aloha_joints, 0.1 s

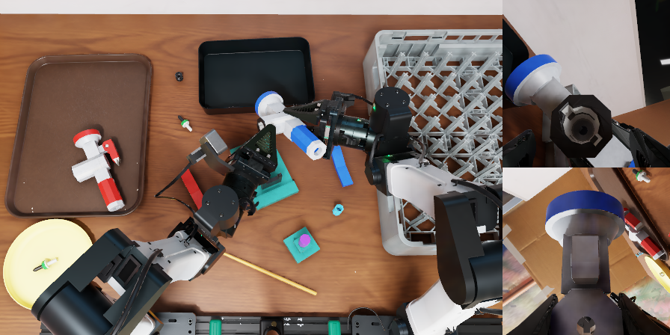R joints 12 104 47 38 -61 107, 381 -28 176, 28 95 -16, -56 3 -83, 36. L joints -41 93 22 70 -16 -69, 342 22 192, 91 -41 -1, -14 -34 93, 58. Camera 29 38 898, 34 1 -94, 1 -100 0
[-0.716, 1.628, 0.390, 1.217, -0.285, -1.211, 0.64, 0.204, 1.816, 0.822, 0.666, -1.072, 1.869, 0.40]

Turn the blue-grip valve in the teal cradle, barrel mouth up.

[-0.704, 1.660, 0.431, 1.194, -0.273, -1.210, 0.64, 0.204, 1.816, 0.822, 0.666, -1.072, 1.869, 0.00]
